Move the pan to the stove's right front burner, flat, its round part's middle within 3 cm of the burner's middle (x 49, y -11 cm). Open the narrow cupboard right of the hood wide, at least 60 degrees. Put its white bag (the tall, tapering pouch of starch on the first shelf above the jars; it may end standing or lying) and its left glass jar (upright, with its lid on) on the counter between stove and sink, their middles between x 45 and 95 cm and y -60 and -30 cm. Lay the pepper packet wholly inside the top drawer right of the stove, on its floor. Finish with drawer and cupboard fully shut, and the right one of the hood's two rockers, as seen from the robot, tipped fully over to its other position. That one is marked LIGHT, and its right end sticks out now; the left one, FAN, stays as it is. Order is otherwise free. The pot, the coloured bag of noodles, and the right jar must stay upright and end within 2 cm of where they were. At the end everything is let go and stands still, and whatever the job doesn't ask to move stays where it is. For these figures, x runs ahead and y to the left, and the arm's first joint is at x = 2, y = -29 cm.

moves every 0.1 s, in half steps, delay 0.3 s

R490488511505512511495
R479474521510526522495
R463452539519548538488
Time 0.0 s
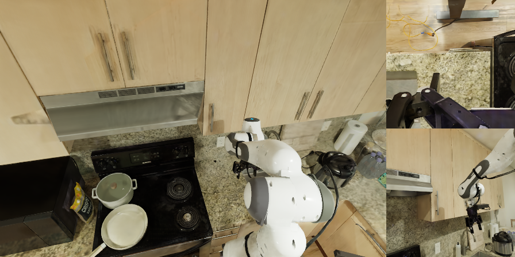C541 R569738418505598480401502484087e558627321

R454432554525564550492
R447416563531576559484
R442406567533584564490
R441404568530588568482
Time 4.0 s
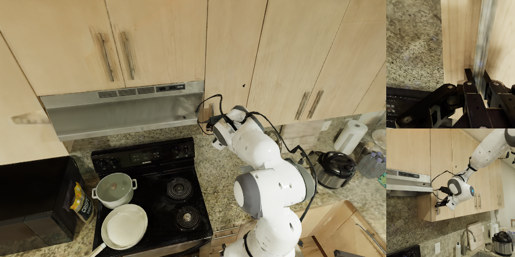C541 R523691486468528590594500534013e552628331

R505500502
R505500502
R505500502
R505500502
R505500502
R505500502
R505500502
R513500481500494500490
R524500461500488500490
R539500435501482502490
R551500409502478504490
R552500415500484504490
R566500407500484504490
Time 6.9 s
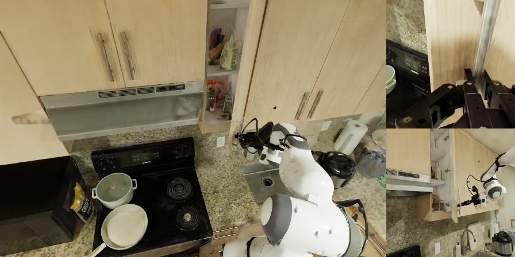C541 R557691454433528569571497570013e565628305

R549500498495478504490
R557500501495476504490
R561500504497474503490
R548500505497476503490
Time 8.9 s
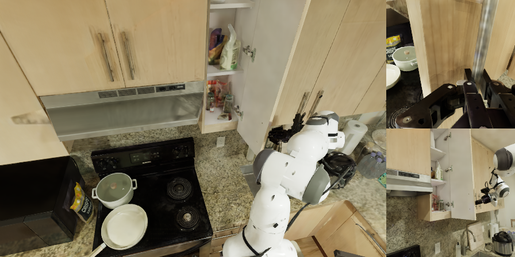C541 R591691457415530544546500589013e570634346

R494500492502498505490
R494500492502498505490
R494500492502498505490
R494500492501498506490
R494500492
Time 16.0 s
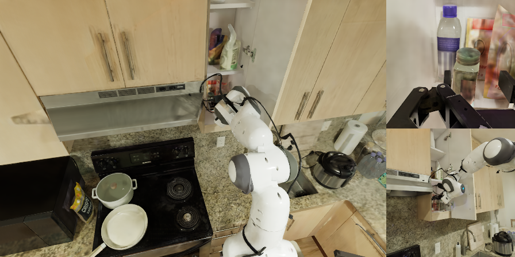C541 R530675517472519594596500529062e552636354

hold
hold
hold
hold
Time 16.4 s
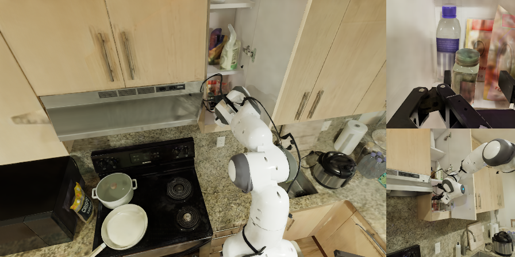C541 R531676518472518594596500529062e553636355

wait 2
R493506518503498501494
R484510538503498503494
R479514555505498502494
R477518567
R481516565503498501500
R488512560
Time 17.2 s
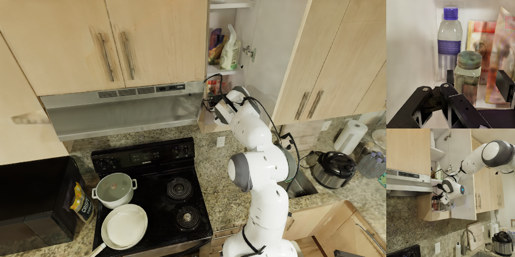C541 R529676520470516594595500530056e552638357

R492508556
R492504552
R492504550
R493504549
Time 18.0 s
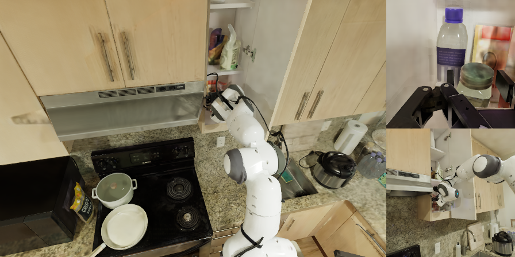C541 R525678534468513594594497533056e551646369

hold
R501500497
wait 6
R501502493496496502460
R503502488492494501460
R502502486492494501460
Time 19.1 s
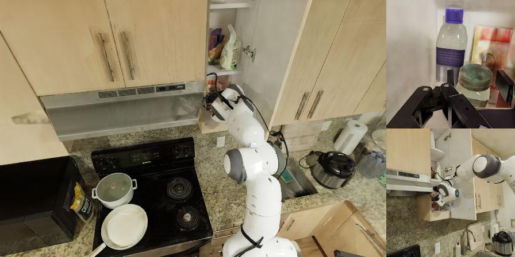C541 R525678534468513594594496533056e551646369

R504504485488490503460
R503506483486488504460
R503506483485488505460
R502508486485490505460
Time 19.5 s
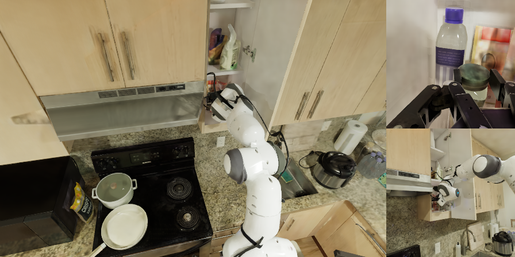C541 R525677534466514593594495535040e552646369

R500508489487492506490
R495510494489494505490
R493510499491496504490
R491510504493498503490
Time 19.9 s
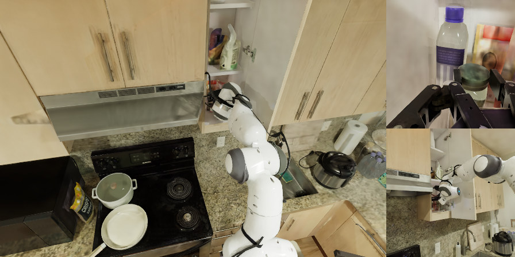C541 R526677535462518591592497539040e553646369

R492510506494498505490
R492512512495498504490
R490512517495498504490
R491512519495498504490
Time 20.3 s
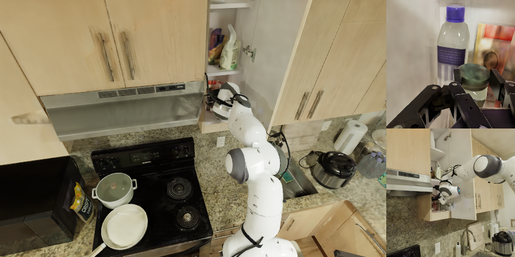C541 R526677535460520590591498541040e553646369

R491512524495500504490
R500500500500500500490
R500500500
hold
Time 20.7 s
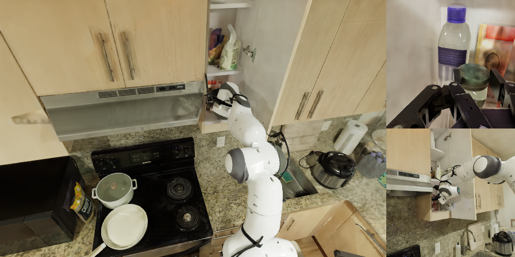C541 R525677536460520589591498541040e553647370

hold
R501500497498500501514
R503500497498500501507
R502502495498500501516
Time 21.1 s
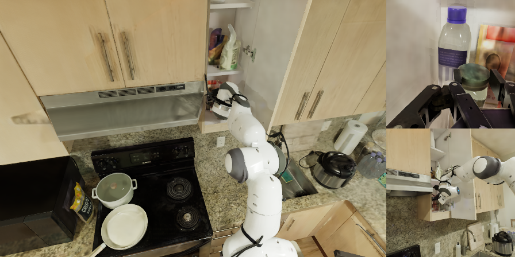C541 R525677536460519589591498542040e553647371

R502502495496500502509
R504506494495502502508
R504508494495502502500
R504508494495502502500
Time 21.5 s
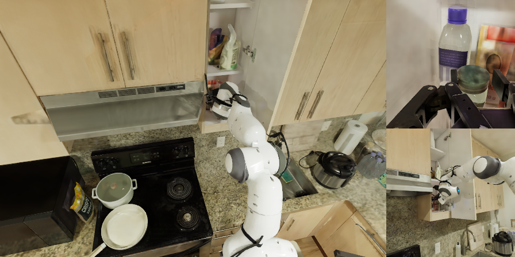C541 R525677536459519589591498542050e553647371

R505508496495502502500
R505506496495502502500
R505506496495502502500
R505504496
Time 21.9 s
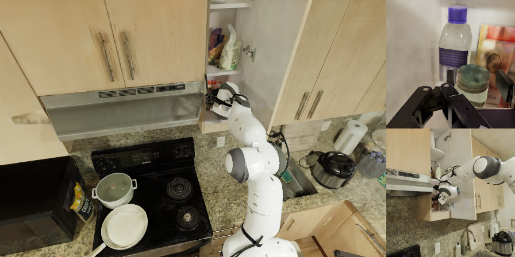C541 R525677536459519589591498542056e553647371

R503502497
R500500496
hold
hold
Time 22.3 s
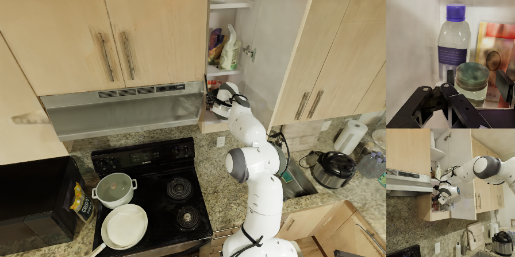C541 R525678536460520589591500541056e553647371

hold
hold
hold
hold
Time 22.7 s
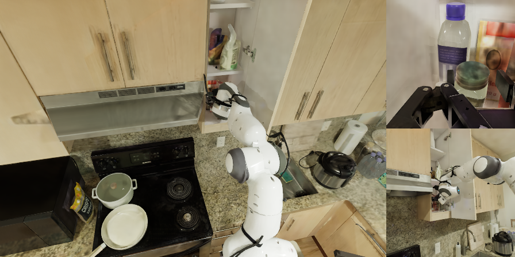C541 R525678536460521589591501541056e553647370

hold
hold
hold
R502502504497498499500
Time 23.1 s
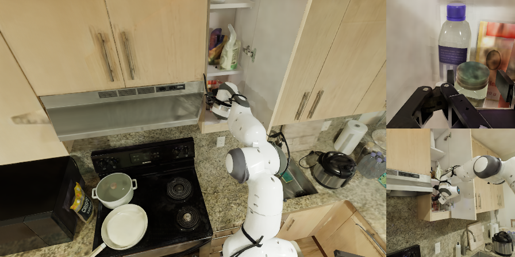C541 R525678535460521589591500541056e553647370

R501502508497496497500
R499502512
R495504518
R493504518
R490506522
R488506527
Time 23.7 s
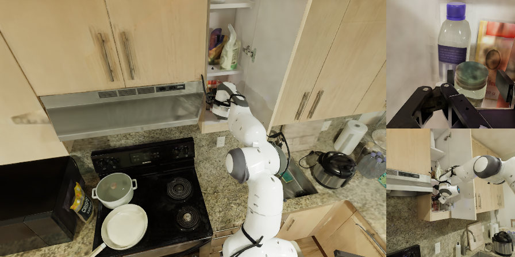C541 R525677535459523588591500542056e553647370

R485506531
R485504535
R489502534
R492500530
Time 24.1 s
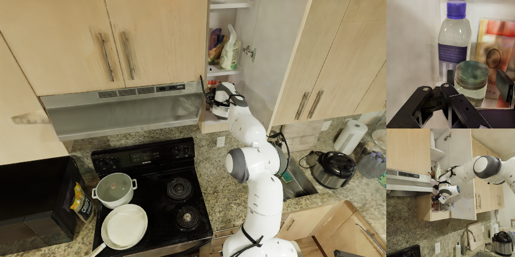C541 R525678536459524588591500542056e553647370

R494500527
R494500525
R494500525
R495500524
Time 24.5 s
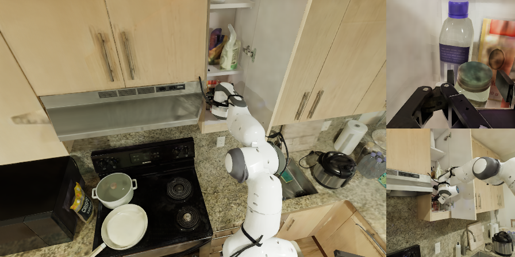C541 R524679537459525588590500543056e553648372

R496498521
R498498516
R500494509
R500494504
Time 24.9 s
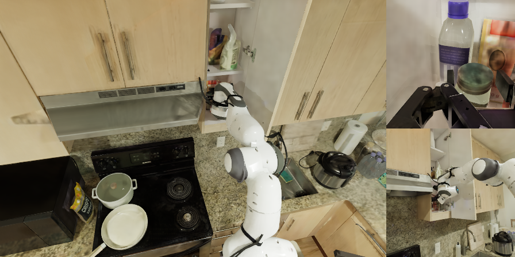C541 R524679538459524588590500543056e552649373

R502496499
hold
hold
R500502496
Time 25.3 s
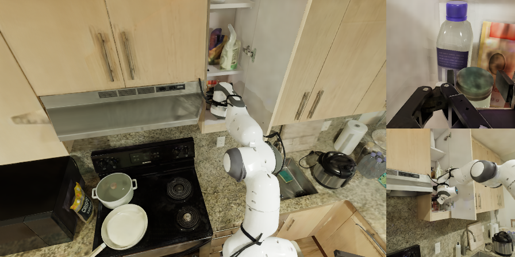C541 R523679540459523588591500542056e552651374

R500502496
R500502496
R500502496
R500502496
R500502496
R500502496
R500502496
R500502496
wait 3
R500500496500498500460
R500500496500498500460
R500500496500498500460
R499502498500498500460
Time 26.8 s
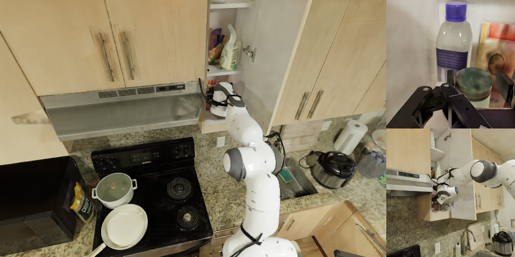C541 R523679540459523588591500542054e552651374

R499502498500498500460
R498502501500498500460
hold
hold
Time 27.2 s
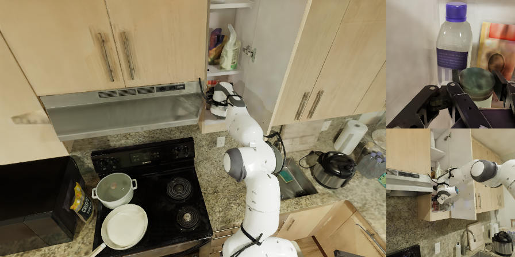C541 R524678540459523588591500542044e552651374

hold
hold
hold
hold
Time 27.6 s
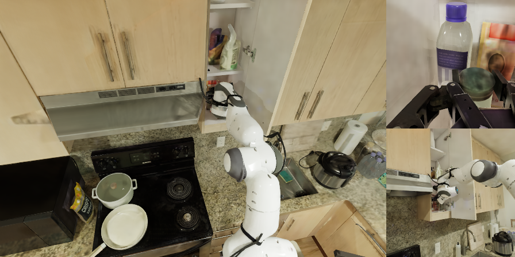C541 R524678540458523588590500543044e552651374

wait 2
R498490501503500501490
R500478500506500504490
R500466500509500505490
R502456499511500506490
R503440497517500508490
R504426494519500509490
R507416490521502508490
R509412490521502508490
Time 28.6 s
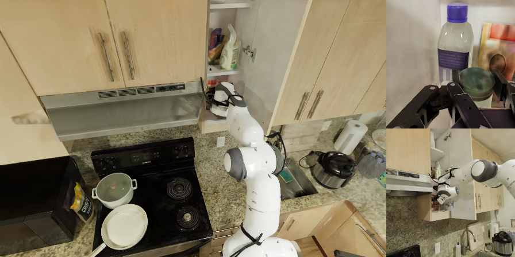C541 R523678540457521588590501544044e553651374

R506414489521502508490
R506416489519502509490
R507420486518502507490
R508420483516502506490
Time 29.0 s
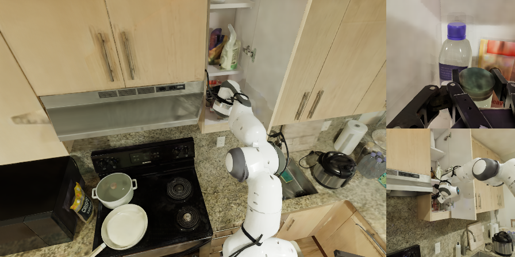C541 R524671539457513589590501544044e554649372

R508424483516502506490
R508426483513500505490
R505442487511500504490
R505454491508502503490
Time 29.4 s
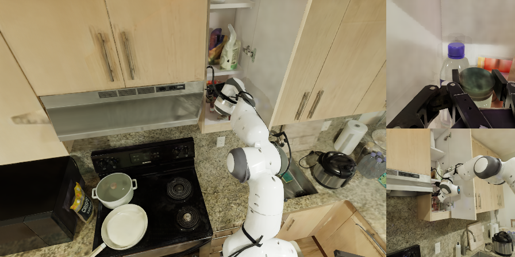C541 R524663537457507590590501543044e554647370

R504466494508502503490
R503470497508502503490
R503470497508502503490
R504468498506502504490
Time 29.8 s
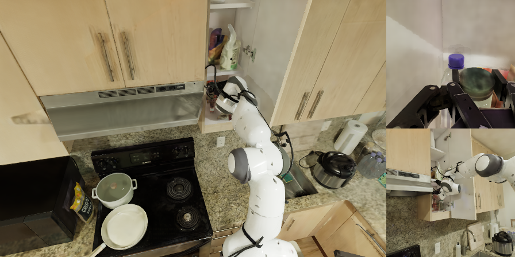C541 R525659536456504590590500544044e555645368

R504470498505502502490
R502478499
R501486502
R502496504
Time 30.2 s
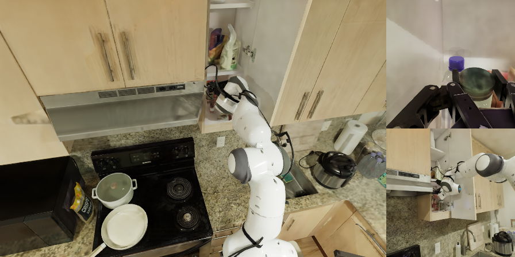C541 R525657536456502590590501544044e555645368

R502502504
R502502504
R500502504
R500502504
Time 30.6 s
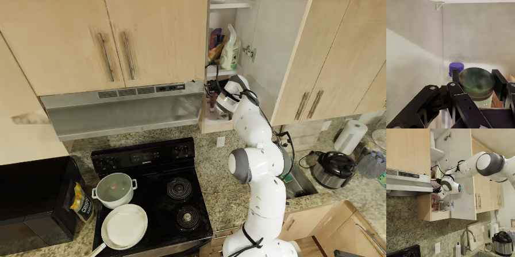C541 R525655535457501590590500543044e555644367

R500502504
R500502504
R500502504
R500502504
R500502504
R500500504
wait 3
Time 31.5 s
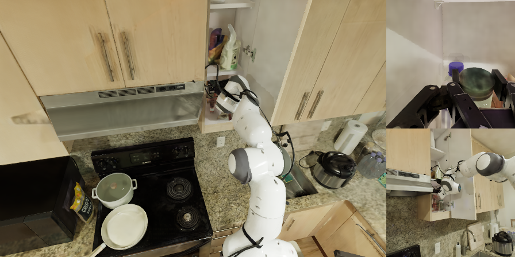C541 R525655535457501590590500543044e555645367

hold
hold
hold
R507502473
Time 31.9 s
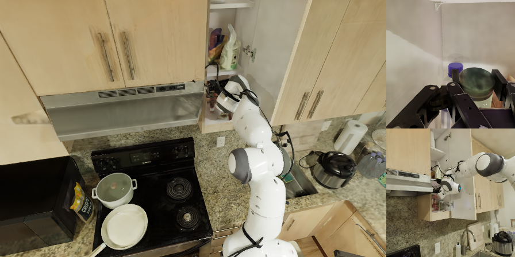C541 R525655536457500590590500543044e555645367

R516500447497502499490
R526500416497504499490
R533498389497504499490
R534500371495504498490
R533502358494502496490
R535514338489502494490
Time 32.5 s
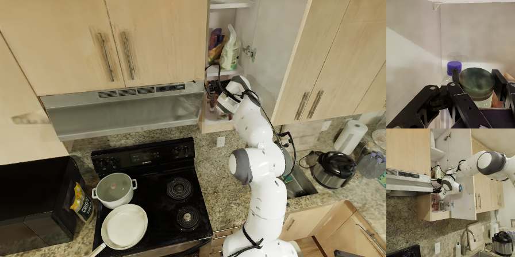C541 R527655532459500591591501541044e555642364

R537522319483502492490
R542534295477502493490
R547540277471502493490
R538570277471498493490
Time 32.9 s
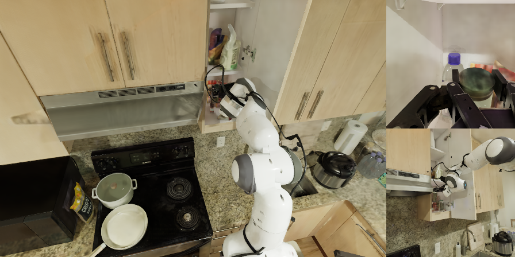C541 R531654518462505592592499538044e554634349

R526600284473496494490
R504640312479492496490
R484668341483486501490
R472680364487484501490
